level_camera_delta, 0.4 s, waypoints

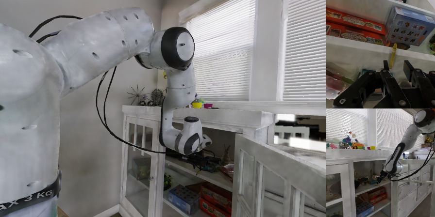R 222 329 775, 25 85 46, -87 0 48, 32. Camera 373, 0 0 100, 100 -6 0

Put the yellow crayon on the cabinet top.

R512529519500501500499
